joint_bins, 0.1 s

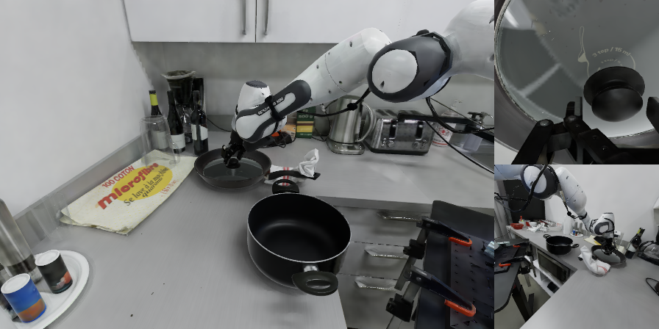R joints -12 75 5 -51 -9 149 5, 853 -134 63, 37 -6 -93, 16 99 0, 65. Camera 273 527 492, 54 -71 -45, -79 -61 1

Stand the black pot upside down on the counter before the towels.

128 122 128 120 128 130 129 255
